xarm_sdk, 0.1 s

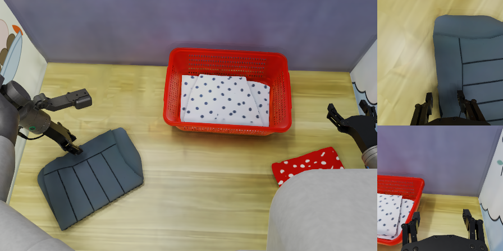R 462 -231 218, 95 14 -27, 14 -99 -2, 72. L 435 461 53, 2 -32 -95, -83 -53 17, 43. Camera 28 147 980, 45 0 -89, 0 -100 0
right.set_servo_cartesian([462.0, -230.9, 218.0, -175.8, -74.5, 4.1])
right.set_gripper_position(850)
left.set_servo_cartesian([434.6, 460.8, 53.4, 170.1, -16.0, -54.5])
left.set_gripper_position(500)

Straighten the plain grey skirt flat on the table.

left.set_servo_cartesian([433.6, 460.9, 40.8, 170.0, -15.7, -54.3])
left.set_gripper_position(491)
